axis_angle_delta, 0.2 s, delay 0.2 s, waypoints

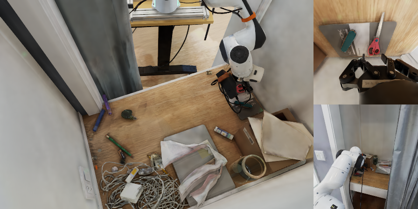R 639 360 40, -11 42 -90, -96 -28 -1, 65. Camera 1199 -128 993, -45 2 -89, 6 100 0

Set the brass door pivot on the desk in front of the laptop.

position: -4.4 -6.7 4.0; rotation: 0.08 0.89 0.44 1.4; gripper: 5.5
